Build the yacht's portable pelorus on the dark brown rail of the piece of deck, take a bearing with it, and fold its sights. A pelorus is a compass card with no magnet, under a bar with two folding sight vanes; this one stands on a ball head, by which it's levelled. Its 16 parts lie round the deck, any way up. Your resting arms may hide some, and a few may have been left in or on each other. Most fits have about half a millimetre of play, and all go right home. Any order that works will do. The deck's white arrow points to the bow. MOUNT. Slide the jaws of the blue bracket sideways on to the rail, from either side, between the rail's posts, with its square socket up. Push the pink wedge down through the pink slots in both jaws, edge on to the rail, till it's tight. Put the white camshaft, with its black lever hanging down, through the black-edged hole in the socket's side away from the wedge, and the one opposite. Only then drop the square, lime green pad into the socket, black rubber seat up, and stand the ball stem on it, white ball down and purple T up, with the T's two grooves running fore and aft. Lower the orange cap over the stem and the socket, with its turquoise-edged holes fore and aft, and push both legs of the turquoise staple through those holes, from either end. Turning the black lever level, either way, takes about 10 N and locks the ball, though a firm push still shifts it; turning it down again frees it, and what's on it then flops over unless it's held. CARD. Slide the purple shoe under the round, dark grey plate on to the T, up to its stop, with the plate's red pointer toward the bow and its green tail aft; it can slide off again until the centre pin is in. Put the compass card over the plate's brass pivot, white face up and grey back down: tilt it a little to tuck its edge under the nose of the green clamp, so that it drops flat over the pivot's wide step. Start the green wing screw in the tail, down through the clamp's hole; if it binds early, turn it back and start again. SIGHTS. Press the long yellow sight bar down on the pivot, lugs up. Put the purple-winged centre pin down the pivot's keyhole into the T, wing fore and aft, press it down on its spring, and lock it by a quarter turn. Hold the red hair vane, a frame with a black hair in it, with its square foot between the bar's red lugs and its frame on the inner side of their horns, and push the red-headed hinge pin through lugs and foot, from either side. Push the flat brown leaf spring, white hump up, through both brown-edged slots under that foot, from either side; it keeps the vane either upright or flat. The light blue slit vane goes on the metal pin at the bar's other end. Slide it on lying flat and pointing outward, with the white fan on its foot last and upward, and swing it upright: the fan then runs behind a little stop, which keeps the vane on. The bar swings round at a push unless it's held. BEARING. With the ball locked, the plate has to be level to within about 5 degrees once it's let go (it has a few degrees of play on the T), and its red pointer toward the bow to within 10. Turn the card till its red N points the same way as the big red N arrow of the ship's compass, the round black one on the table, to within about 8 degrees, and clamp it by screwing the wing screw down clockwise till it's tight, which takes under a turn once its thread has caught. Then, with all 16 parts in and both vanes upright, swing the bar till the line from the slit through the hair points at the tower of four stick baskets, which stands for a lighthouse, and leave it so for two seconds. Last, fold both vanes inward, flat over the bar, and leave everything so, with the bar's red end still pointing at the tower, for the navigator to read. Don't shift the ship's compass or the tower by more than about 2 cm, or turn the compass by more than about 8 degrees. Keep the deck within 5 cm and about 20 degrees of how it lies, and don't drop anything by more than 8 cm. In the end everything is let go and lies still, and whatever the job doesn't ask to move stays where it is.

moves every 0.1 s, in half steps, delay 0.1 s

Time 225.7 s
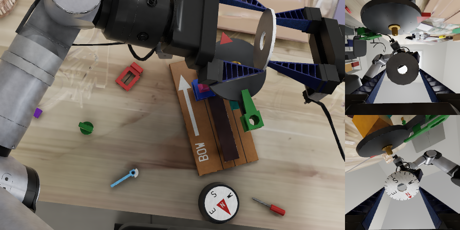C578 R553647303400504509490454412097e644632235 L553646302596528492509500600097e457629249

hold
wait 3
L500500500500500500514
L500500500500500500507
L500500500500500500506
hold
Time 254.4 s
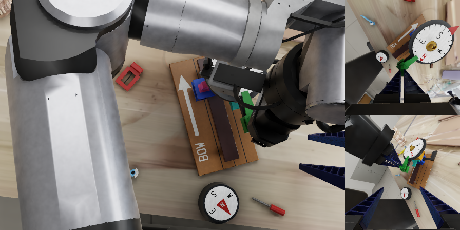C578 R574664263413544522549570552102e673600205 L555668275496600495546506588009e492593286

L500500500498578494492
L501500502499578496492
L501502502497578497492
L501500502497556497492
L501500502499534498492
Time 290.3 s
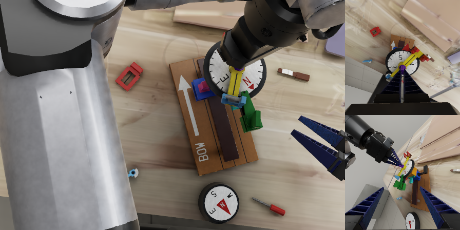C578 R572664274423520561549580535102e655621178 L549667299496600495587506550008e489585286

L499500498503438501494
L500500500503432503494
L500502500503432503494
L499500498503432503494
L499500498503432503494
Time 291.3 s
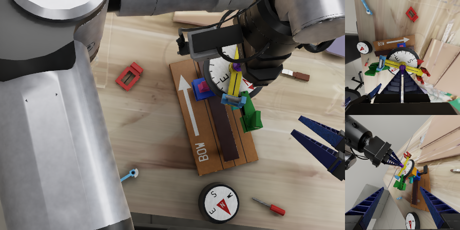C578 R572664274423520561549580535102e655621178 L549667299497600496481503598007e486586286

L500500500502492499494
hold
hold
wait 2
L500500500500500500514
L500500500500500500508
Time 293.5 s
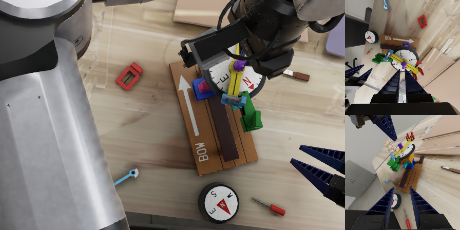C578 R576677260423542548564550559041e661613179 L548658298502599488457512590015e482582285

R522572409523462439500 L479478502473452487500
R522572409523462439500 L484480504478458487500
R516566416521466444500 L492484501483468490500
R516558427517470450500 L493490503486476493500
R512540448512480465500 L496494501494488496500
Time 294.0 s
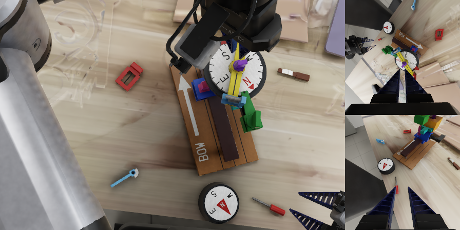C578 R582696239440571537553501585035e657609168 L544653298520594471431534564015e473583283

R506528461508486477500 L499498503
R500514478504492490500
R498504490
hold
hold
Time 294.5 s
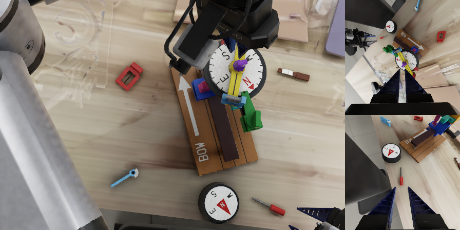C578 R584701232448577536544489589035e651609162 L544652298522593471429536561015e471584282

R494514502498496505489
R488526507497490508489
R497522508499492503494
R496518506499494503500
R493518503498494505500
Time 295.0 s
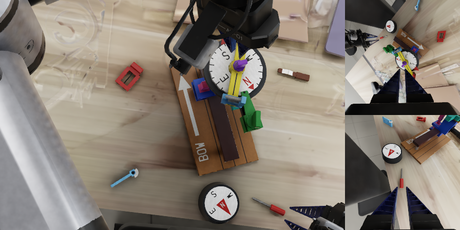C578 R582704234443576533541492591025e654612167 L544652298522593471429536561015e471584282

R494520507498494505500
R495518504
R499512503500496500500
R496508501e513504521
R494510502e510506520
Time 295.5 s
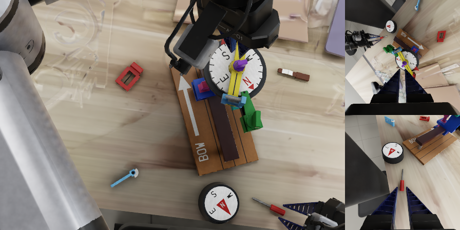C578 R580708235440574530538494592025e656616172 L544652298522593471429536561015e471584282

R496512500
R496510501
R494508502
R498506501498500501475
R500502500500500500475
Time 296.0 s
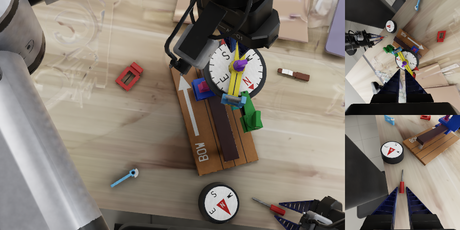C578 R579710235440574529538494592019e656617174 L544652298522593471429536561015e471584282

R500500500500500500488
R501500497500500500489
R500500500500500500489
R500500500500500500489
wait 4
R500480500 L479514502507500502532
R500458500 L458530502515498500532
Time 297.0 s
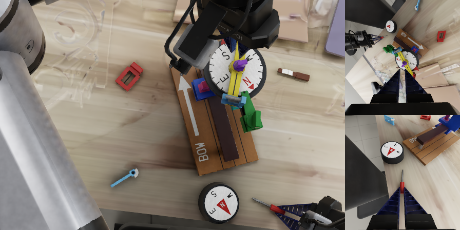C578 R579710235439574529538495592011e657617176 L543652299522593472429535562021e470584281

R498436527479514517490 L431552499522496502520
R496426551458528534490 L417568496527494502500
R500428577453534540490 L413578493527496502500
R498436576448536542490 L418582489525496503500
R503444578445536541490e523498575 L423584490522496502500
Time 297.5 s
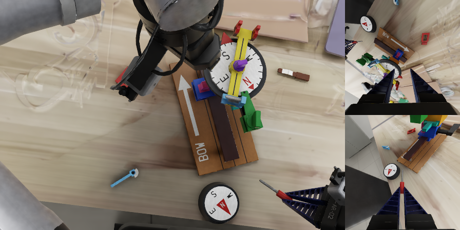C578 R576693244426564521553535578011e665613187 L525667301521598496426519565047e453584270

R504444580445536541490e507510555 L425586489522496502500
R505444578445538541490 L425590491522494502500
R499442578446540543490 L429592489520496501500
R499450569453534538490 L440582489515496500500
R498458561461528533490 L447572491513496501500
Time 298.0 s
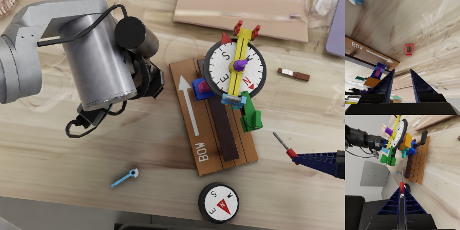C578 R576678262412542521547584528011e666616199 L508689301521596518424504565047e441588258

R498468544470522523490 L459554495512496502500e486532471
R498476533477516518490 L465544494507496502500e490528476
R498486518489508511490 L485522500
R500496506 L491508499
hold
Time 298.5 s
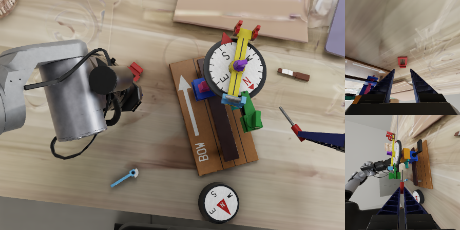C578 R575672271409532526534594503011e664620201 L500700300520595526422499563047e438594252

hold
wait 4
L502516506
L506530509
L506532504
L503526503
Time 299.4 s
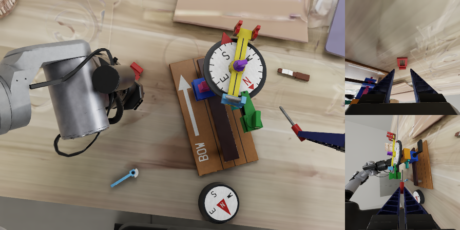C578 R575671271409532526534594503011e664620201 L501703301520594526422499563047e440597253

L503520503
L503516503
L503514501
L503514501
L502514499
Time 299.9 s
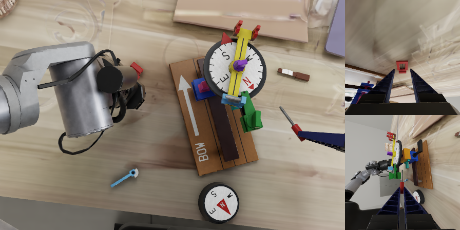C578 R575671271409532526534594503011e664620201 L502707302520594526422499563047e441601254

L500512500
L501512502
L501508502
L502504499
hold
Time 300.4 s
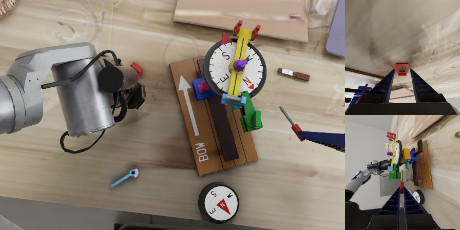C578 R575671271409532526534594503011e664620201 L502710303520594526422499563047e442602255

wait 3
L499504498
L500508500498502501500
L499506498497502499460
L501500502499500498460
L498500501500500500467
L498500501500500500468
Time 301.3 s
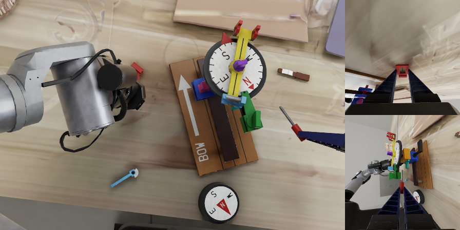C578 R575671271409532526534594503011e664620201 L502711302520595525423500563033e442602255

L498500501500500500468
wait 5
R499492513512492493490 L502478499
R498484527525482486490 L503456501
R495474543543470479490 L519426516511526511490
R496472551552462473490 L534408527520552522490
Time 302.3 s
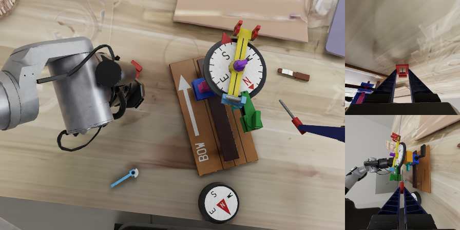C578 R575669275409535523539590518011e664619206 L502705303519595525425498566033e442599256

R500476560555462470490 L546402535524566527490
R504484563555462470490 L546406535524570529490
R504488563552462469490 L546410535526570533490
R503490568552462469490 L547414533526570533490e522478528
R502492570554462468490 L552422527528570534490e523488525
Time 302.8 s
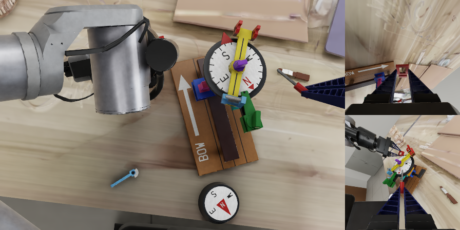C578 R575665290415551512543556570011e663616225 L511682312511593536480466592033e446588263

R505496571554464468490 L551428525532568532490
R504500563545468472490 L554434517535568534490
R505502556537474474490 L551440514536566535490
R504504542529480480490 L554446511536564537490
R503502529522486485490e487502520 L552446512539560538490
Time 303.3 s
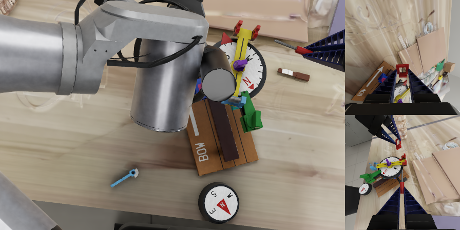C578 R577665306426566514528511595011e659613239 L523665318511582557547446569033e452585270

R501504514510492492490e490506508 L556450506540558540490
R498498505 L555454504543556543490
L558460499547550544490e556528534
L560466494550546545490e565536533
L564484481550540549490
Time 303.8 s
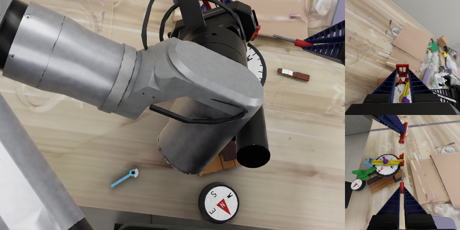C578 R577665308429569515524504597011e657613242 L537652321516558580590457513033e465588278

L564494477553534552490
L559506475548524545490
L549510476543518539490e544632470
L533512485527512526490e495628455
L506526489514500514490e490590459
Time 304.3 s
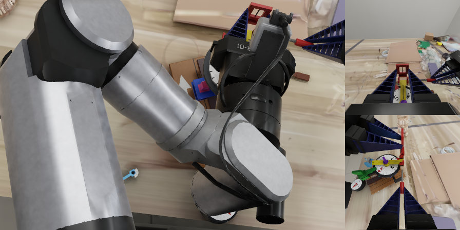C578 R577665308429569515524504597011e657613242 L552651316522528594597499478033e486604282

L503512497507500506490
L499506498
hold
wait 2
L502504499
L501508497
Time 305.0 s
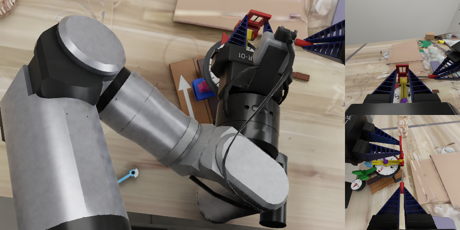C578 R577665308429569515524504597011e657613242 L552653315521524595597504478033e484615277

L501510497e486530480
L501510497e481538473
L496514500
L498510501
L500508500501498497490e489526478
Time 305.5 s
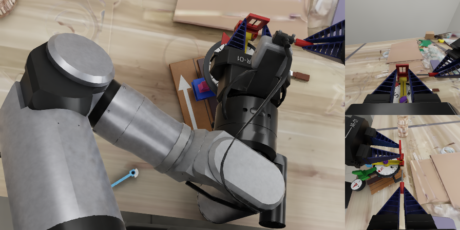C578 R577665308429569515524504597011e657613242 L553656315521524595597504477033e482620274

L502510499e486534471
L499514498
L498510501
L500510500
L499508498e486528471
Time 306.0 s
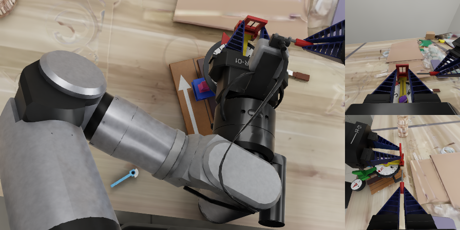C578 R577665308429569515524504597011e657613242 L553658315520524595598504478033e480624270

L502504499e484532465
L497506503
hold
hold
hold
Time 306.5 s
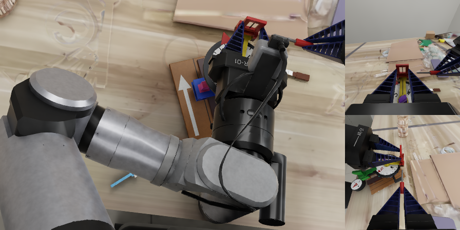C578 R577665308429569515524504597011e657614242 L553659315520524595598504478033e478628266

hold
R484510504510496503490
R467520509520492507490
R472518500513494506490
R490508496
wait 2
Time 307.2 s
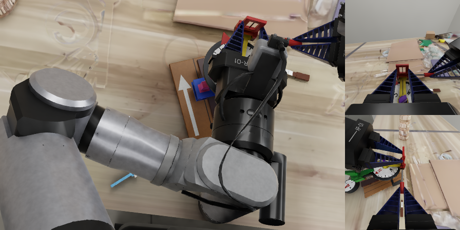C578 R573668309427566518520495598011e656617240 L553659315520524595598503478033e478628266

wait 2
R496502501
R491502504499500503490
R489500504
R491500504
R491500504501498502490
R493500503
